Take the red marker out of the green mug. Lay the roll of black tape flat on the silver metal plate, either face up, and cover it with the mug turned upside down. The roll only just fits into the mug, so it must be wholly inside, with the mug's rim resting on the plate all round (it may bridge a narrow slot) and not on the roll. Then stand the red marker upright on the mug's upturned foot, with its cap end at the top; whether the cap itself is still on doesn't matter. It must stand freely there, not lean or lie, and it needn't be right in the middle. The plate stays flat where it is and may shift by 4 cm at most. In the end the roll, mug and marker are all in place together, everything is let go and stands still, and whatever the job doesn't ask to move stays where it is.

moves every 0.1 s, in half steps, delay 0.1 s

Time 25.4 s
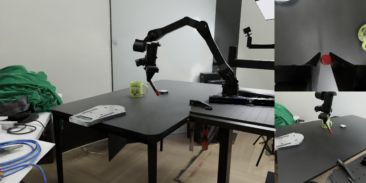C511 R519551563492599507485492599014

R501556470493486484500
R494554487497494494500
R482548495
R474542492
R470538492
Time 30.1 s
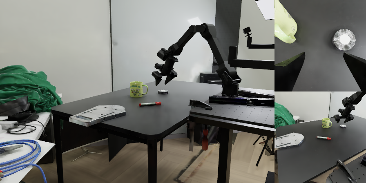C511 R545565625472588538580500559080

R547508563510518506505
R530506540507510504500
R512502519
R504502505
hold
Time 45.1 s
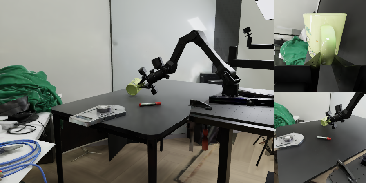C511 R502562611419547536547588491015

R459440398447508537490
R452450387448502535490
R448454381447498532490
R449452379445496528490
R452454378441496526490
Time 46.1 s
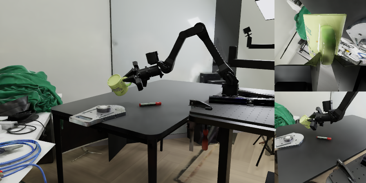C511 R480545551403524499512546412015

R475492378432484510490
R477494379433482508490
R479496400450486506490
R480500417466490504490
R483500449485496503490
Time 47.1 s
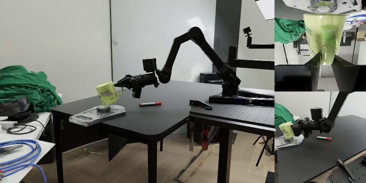C511 R474546520403514480520498402015

R497492501
R498494499
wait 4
R490500497
R481500496
R466502495
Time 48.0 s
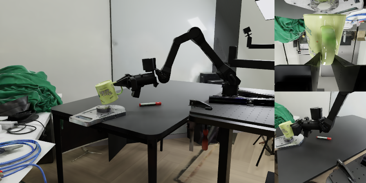C511 R472545520403513480520499402015

R457502491
R461510492
R472516493
R488524498
R497530501
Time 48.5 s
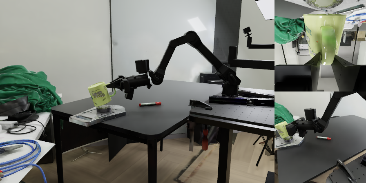C511 R464548518403513480520499402015

R502530504
R504528500
R507526499
R511524501
R515522506
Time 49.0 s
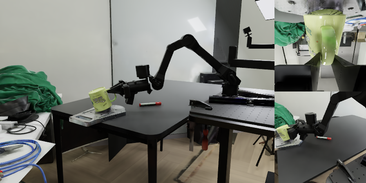C511 R465553518403512480520499402015

R519524506
R522528506
R521530503
R520532505
R521530503
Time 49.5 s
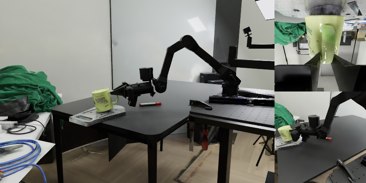C511 R469556519403510480520499402015

R517528503
R513524501
R509518500
R506514501
R503514499
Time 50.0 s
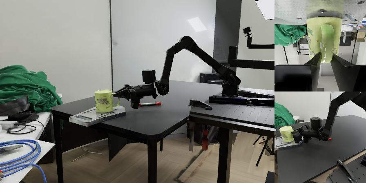C511 R472558520403510480520499402015

R503512499
R503512499
R502508501
R501506498
hold
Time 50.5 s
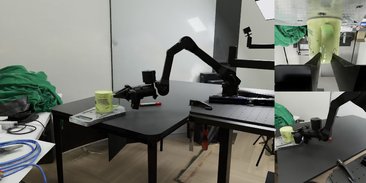C511 R472559520403511480520499402015

hold
R502502501501500498514
hold
hold
R499498502499500502487
R497496501501500503490
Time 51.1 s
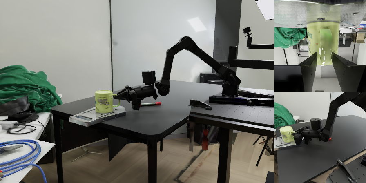C511 R473561520403513480520499402019

hold
hold
hold
hold
R506494501500500500516
R512492502500500500516
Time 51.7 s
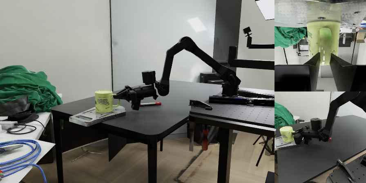C511 R473560520403512480520499402027

R532488509502500497513
R545484514503502495505
R560486527508506482506
R569492541512508470500
R575502559520510454500
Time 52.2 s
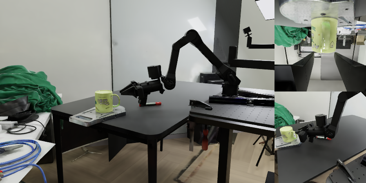C511 R484556525404524483518502402041

R574512568523510444500
R577514574524508438505
R579516575522506434505
R581516576515500433500
R583514577511498433500
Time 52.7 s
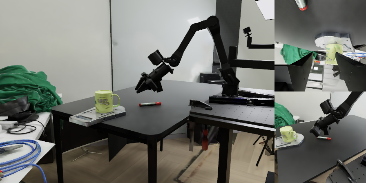C511 R502559541426567495516511402046

R580518573504494436500
R577518567501492438500
R558528552499492453500
R543534538497494468500
R521534516497496485500
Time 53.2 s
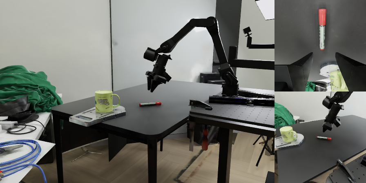C511 R521564558468594493526502403046

R506524506499498495500
R500516500
R501506498
hold
hold
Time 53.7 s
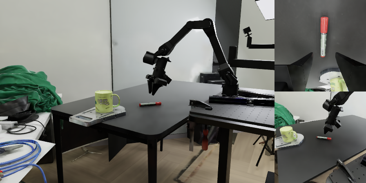C511 R522567559470595492527501404046

hold
R498514499
R494524499
R488546498498500499494
R484560496498500499494
R484560496498500499491
R487552495
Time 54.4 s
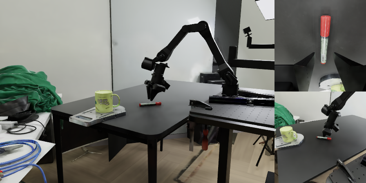C511 R519578558471595491527500404037

R489534499500500500488
R492520498502500501492
R496508500500500500488
R500502500500500500488
R502500501500500500490
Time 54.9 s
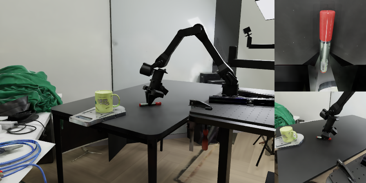C511 R518583557471595491527499404016

R502500501500500500493
R500500500500500500494
R500500500500500500495
R500500500500500500495
R500496500500500500504
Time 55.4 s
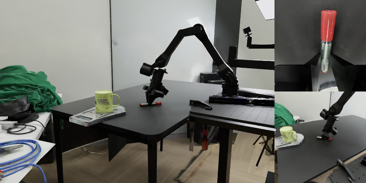C511 R518583557471595491527499404015

R500494500
R500468500
R501444498
R500444500
R500458500
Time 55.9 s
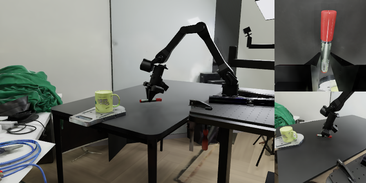C511 R518576557471595491527499404015

R501478498
R498492499
hold
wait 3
R495490497505492503500
R492484493509486505500
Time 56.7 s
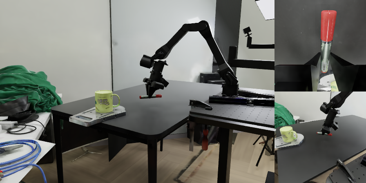C511 R518572557470595491527500404015

R485464487519468511500
R478450483526456515500
R471438479532448516500
R467434477536446518500
R465442476537444519500
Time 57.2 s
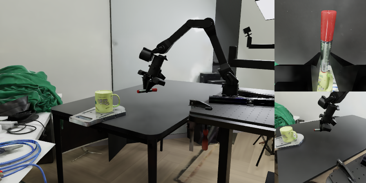C511 R511559553460592498559524423015

R467450477539444520500
R465462473540446518500
R465468473541448517500
R461472471543448518500
R462474474545450519500
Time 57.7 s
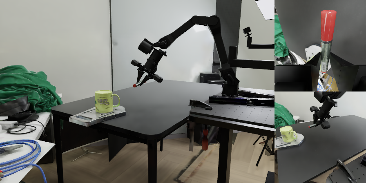C511 R502550546445583505579554472015

R462474474547452518500
R463472472548452516500
R463472472548454516500
R461472471550456517500
R461472471553458516500
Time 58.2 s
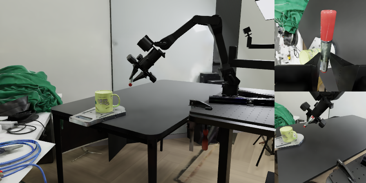C511 R492543540429570510569566530015

R461472471555458517500
R461474471555460517500
R461474471555464517500
R454478467556466518500
R446480462558466519500
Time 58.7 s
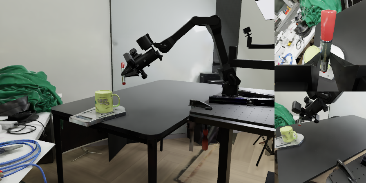C511 R481536533416553511540548578015

R433490452558468519500
R425498446558468519500
R427506447555474517500
R432512450550478517500
R453516466534486513500
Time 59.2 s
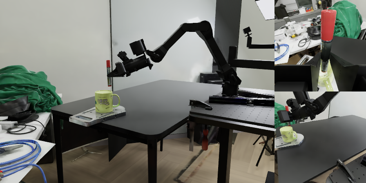C511 R463537521406534508511508599015

R472524480519492506500
R490522494507498504500
R497518498
R499514502
R500508500
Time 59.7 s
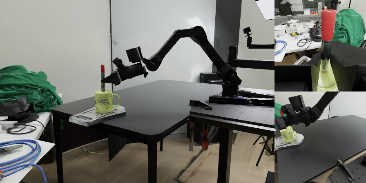C511 R459541518405530507507500600015

hold
R501504498
R501504498
hold
R502504501
R502504501
hold
R501502498501500498520
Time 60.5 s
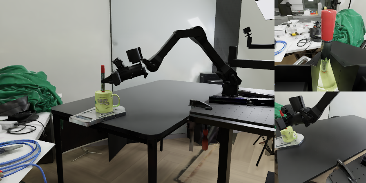C511 R459542518405529507507500600015

R500502500501500498520
R500500500500500500513
R500496500
R500496500
hold
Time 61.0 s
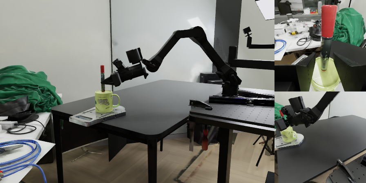C511 R459543518405531507507500600035

hold
R513496498500500500516
R529496498500500500516
R555490497500500500523
R575482497500500500514
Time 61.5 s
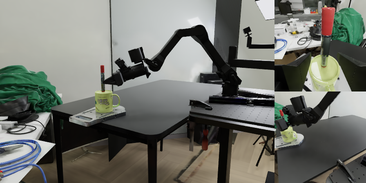C511 R465541518405531507507500600060

R591464494500500500521
R598452494500500500511
R575458497500500500511
R552472497
R523488499
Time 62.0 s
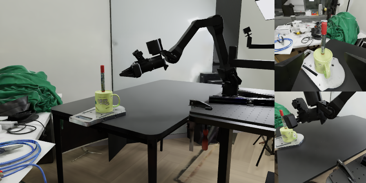C511 R484531516405530506506499600085

R509498500
hold
hold
hold
hold
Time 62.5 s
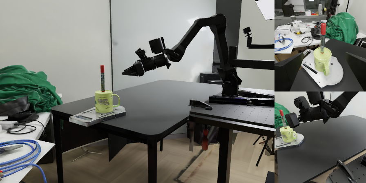C511 R485531516405530507507499600085

hold
hold
hold
hold
hold
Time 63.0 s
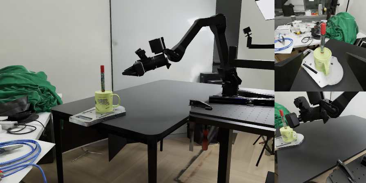C511 R485531516405530507507499600085

hold
hold
hold
hold
hold
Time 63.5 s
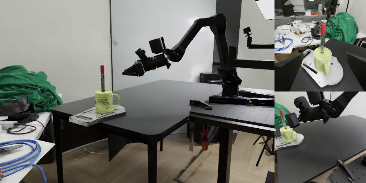C511 R485531516405530507507499600085

done
